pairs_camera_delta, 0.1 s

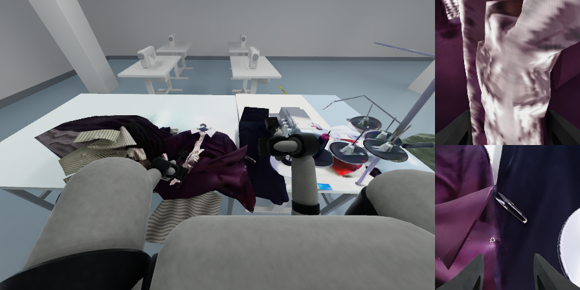R 201 6 605, -6 2 100, 100 -4 6, 37. L -194 153 768, 19 32 93, 87 38 -31, 54. Base. Camera 706, 0 -71 -70

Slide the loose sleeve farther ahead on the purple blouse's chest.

R: rotation rx=+0.0 ry=-0.1 rz=+0.0 grip=-1 | L: position x=+1 y=-3 z=-2 rotation rx=+0.1 ry=+0.0 rz=+0.0 grip=-41 | base forward=+0 left=+0 turn_left=+0.0
